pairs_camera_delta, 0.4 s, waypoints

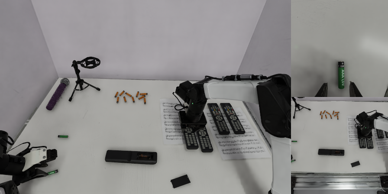R 188 144 793, -3 71 70, -100 0 -4, 48. L -366 263 652, 41 45 79, 35 73 -59, 33. Camera 670, 2 -76 -65

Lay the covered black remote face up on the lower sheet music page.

R: position x=+0 y=+10 z=+9 rotation rx=-1.0 ry=+1.0 rz=-0.5 grip=-12 | L: position x=-2 y=+7 z=+7 rotation rx=-3.6 ry=+0.3 rz=-0.5 grip=-1
